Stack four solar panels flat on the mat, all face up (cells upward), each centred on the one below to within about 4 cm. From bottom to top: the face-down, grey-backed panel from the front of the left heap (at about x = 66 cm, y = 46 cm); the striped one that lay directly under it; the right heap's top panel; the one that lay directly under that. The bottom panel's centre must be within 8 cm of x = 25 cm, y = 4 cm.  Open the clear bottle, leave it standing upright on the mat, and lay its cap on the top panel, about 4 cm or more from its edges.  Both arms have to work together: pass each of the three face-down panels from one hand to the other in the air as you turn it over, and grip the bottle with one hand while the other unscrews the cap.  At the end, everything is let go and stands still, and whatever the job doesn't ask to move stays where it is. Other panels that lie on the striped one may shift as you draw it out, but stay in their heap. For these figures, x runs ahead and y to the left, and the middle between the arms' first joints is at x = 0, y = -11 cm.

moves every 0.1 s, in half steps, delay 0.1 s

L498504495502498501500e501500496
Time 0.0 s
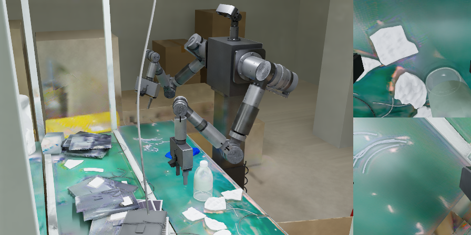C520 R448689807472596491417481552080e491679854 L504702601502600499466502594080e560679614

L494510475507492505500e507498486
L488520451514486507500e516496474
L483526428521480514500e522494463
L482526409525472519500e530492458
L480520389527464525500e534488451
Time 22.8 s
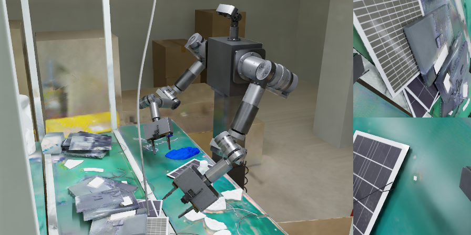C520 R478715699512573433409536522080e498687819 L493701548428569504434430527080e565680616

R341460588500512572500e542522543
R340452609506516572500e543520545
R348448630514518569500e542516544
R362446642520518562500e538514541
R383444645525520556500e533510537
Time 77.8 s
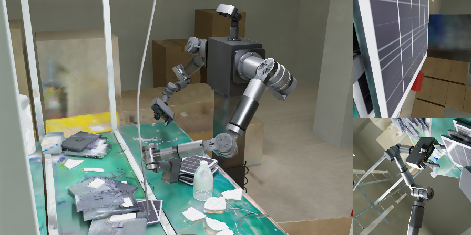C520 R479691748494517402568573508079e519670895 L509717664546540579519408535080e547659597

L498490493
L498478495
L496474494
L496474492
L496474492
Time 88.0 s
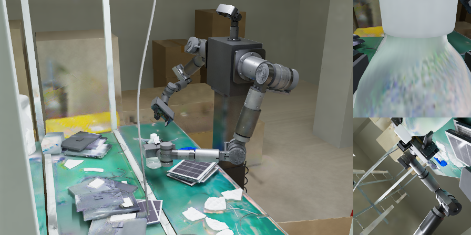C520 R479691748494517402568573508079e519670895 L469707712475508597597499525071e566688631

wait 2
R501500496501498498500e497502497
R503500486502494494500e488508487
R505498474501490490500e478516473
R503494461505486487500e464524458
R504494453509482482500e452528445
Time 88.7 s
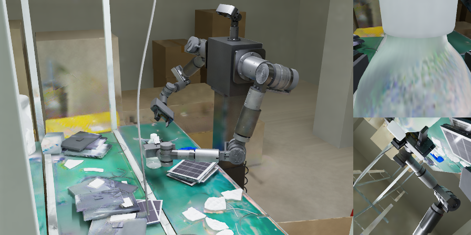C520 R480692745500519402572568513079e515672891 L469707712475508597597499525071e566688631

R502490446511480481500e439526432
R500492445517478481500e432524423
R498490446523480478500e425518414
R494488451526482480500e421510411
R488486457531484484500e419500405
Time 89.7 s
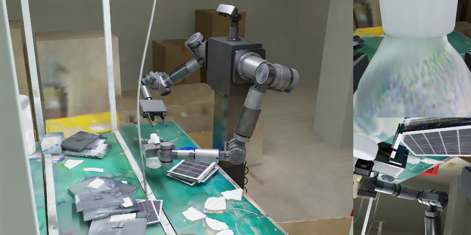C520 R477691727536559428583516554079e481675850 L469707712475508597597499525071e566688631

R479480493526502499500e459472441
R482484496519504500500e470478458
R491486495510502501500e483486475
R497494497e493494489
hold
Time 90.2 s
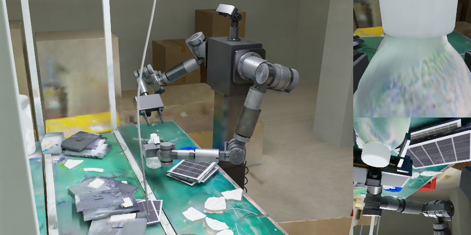C520 R473687726535571439584505554079e472669838 L469707712475508597597499525071e566688631

hold
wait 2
R501502498503502499500e499500496
R499506491510504497500e495498477
R498510482518506496500e491492454
R499510472527512497500e486486431
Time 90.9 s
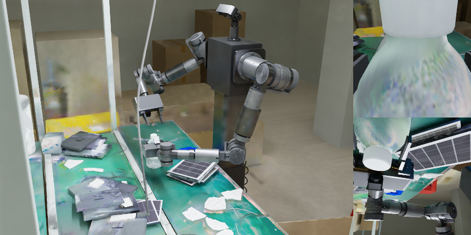C520 R473688725535574442585500552079e472668834 L469707712475508597597499525071e566688631

R501508468533516497500e486480414
R499504466536518500500e486472402
R499500466541522504500e489466392
R501494468542526507500e495460388
R500486470541530510500e501456390
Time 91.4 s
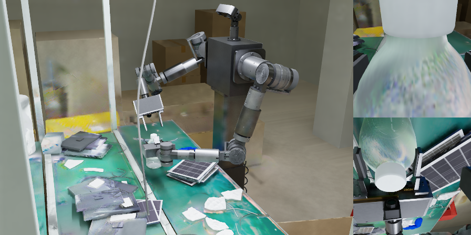C520 R471691719526590466594485531079e469662811 L469707712475508597597499525071e566688631

R500478475540530514500e508454395
R501472479536530519500e512452400
R504468482529528519500e516458414
R504470489524524517500e516464431
R503474491518518515500e514472448
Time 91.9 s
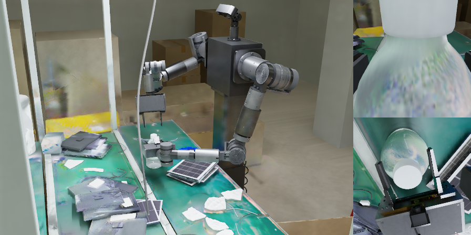C520 R470686716506600494600493497079e471651788 L469707712475508597597499525071e566688631

R504484495509510510500e509482469
R503494497e503494491
hold
hold
hold
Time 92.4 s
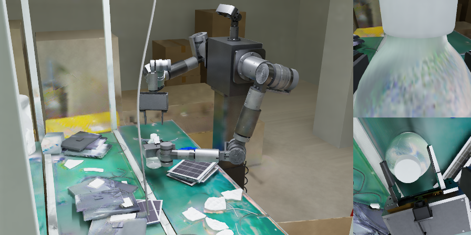C520 R471683714501600499600499491079e473648781 L469707712475508597597499525071e566688631

hold
R500532489e506510500
R497596471e518532504
R497612473e521536505
R501560492e512520502
R504514499
hold
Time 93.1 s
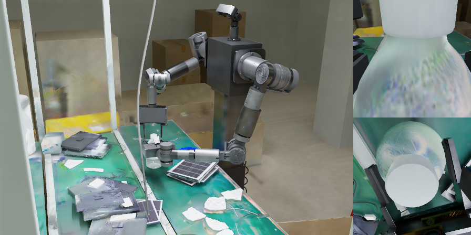C520 R470700710501600500599499490079e475653782 L469707712475508597597499525071e566688631

hold
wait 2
R500500500500500500460
R498500499500500500460
R500500500500500500460
R500500500500500500460
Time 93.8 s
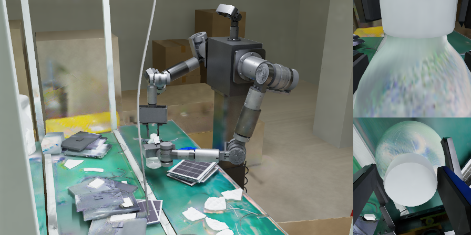C520 R470700710501600500600499490039e475653782 L469707712475508597597499525071e566688631

R499500502500500500466
R500500500500500500466
R500500500500500500466
R500500500500454500490
R500500500500408500490
R495498502499398502490e488488504
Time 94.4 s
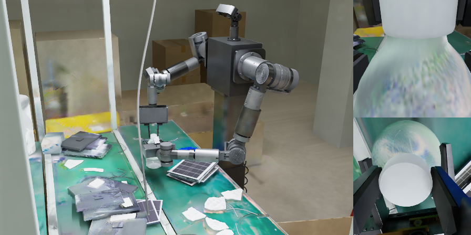C520 R470700710501600500599499516034e474652783 L469707712475508597597499525071e566688631

R493498502499398502490e496496501
R500498500500430500490
R497494501500460500490
R497496501500434500490e503500497
R498498499499404502490e506506496
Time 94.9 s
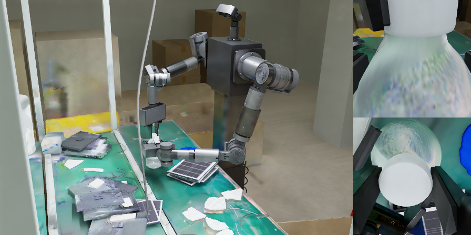C520 R470699710501600500560499580034e471649784 L469707712475508597597499525071e566688631

R503500499500430500490
R502498501500460500490
R500496500500434500490e503502497
R498498499500404500490e508506496
R502498501500430500490
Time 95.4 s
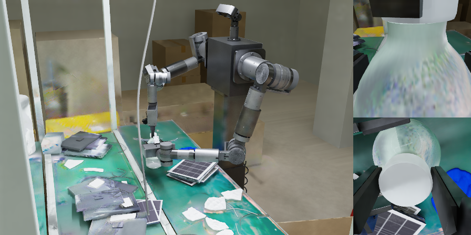C520 R470698710500600500501500600034e472649783 L469707712475508596597499525071e566688631

R499496502500460500490
R498496499500436500490e505502498
R500498500500404500490e508506496
R502500501500398500490
R500500500500398500490
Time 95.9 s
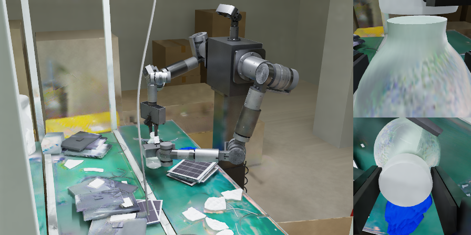C520 R470698710500600500425500567034e472649782 L469707712475508597597499525071e566688631

R497488501500446500490e510506491
R500476500500492500490e518510485
R504474499
R505474498
R501472498
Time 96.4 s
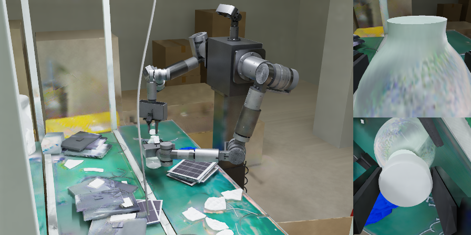C520 R470693710500600501408500538034e473649781 L469707712475508597597499525071e566688631

R501470498
R501482498e507500492
R501496498
hold
hold
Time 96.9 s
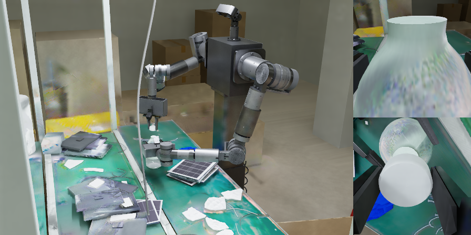C520 R469689710500600500408500538034e474648779 L469707712475508597597499525071e566688631

hold
R541506485501494504490e514502486
R634520458504480514490e542506453
R704532451503466520490e566508432
R672528470501468515490e558506444
R580512490500484506490e528502474
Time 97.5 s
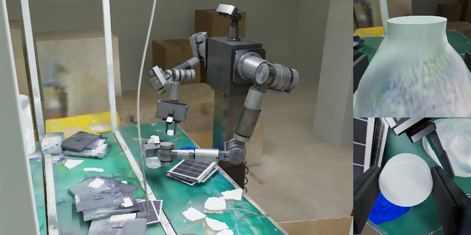C520 R497693703490599501403490524034e482649771 L469707712475508597597499525071e566688631

R517502500
hold
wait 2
R509520493497508497490e508512501
R537566475491526488490e530546511
R570614463486542480490e557580520
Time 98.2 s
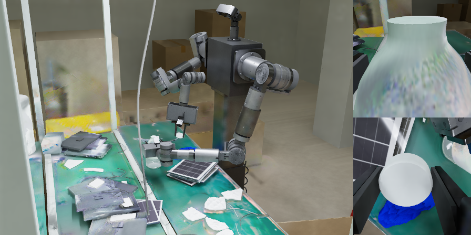C520 R504695701489599499403489522034e485650768 L469707712475508597597499525071e566688631

R591636464485548476490e573592528
R592626473489544477490e575584529
R568584488495528485490e555554519
R532534501500510494490e523522508
R508508503
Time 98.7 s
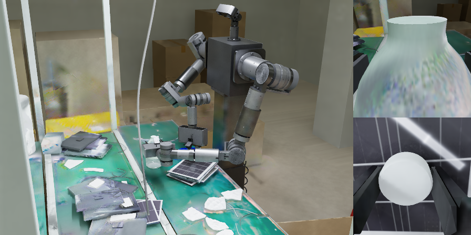C520 R522724693504599489419509557034e501669775 L469707712475508597597499525071e566688631

hold
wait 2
R501512498
R501522498
R500516500500500500530e523518506 L500500500500500500514
R501504503500500500530e522516504 L500500500500500500510
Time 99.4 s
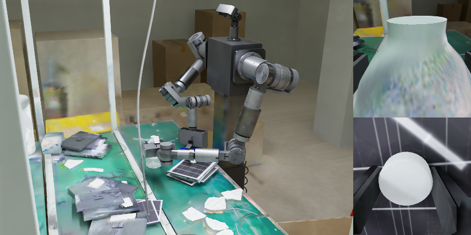C520 R522726693504599489419509558034e501670775 L469707712475508597597499525071e566688631

R506502502501500498521 L500500500500500500506
hold
hold
hold
hold
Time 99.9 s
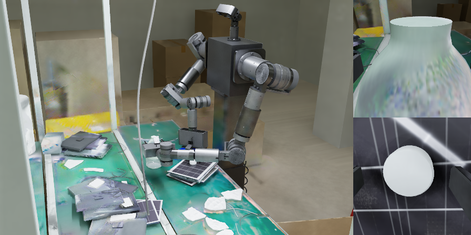C520 R522727693504599489419509558064e504672775 L469707712475508597597499525081e566688631

R500488500 L503490492
R500476500 L503480486
R501472498e519504494 L503480484
R501472498e511500493 L504480482
R505472498 L504480482
R498472499 L504478482
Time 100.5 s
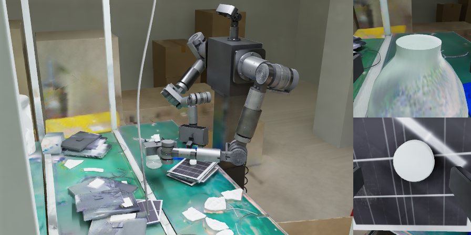C520 R523722693505599490419510558064e504671774 L470702709475509597597499525081e568688628

R494472498e483484494 L504478482
R496472499 L504480482
R494470498e479480493 L504480482
R498470499 L503478484
R494482498e491490497 L503488491
